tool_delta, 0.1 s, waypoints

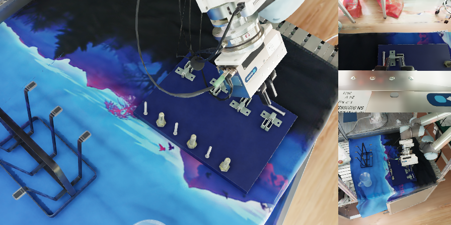R 246 634 401, 51 77 -39, -61 0 -79, 18. Camera 725, 5 87 49, 100 -5 0

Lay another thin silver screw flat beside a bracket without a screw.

R481585484501501499501
